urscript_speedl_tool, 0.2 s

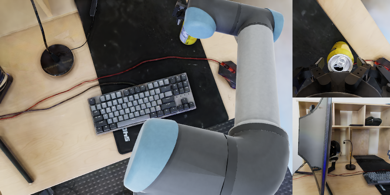R 155 862 409, -1 100 -6, 94 -1 -34, 85. Camera 966, 0 98 19, 100 0 0

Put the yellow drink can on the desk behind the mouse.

speedl(in_tool([-0.002, 0.001, -0.188, 0.00, 0.00, 0.00]), a=5)
rq_move(0)
